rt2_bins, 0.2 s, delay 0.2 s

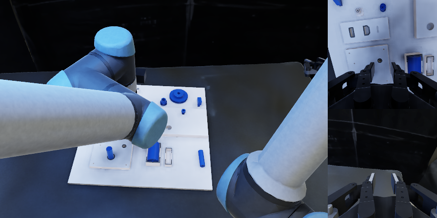R 512 -493 172, 89 -6 -45, -2 -99 10, 30. L 381 76 90, 0 0 -100, -26 -97 0, 32. Camera -101 42 717, 65 -9 -75, -12 -99 2

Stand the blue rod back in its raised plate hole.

0 128 128 128 128 128 128 164 128 127 128 128 128 128 159
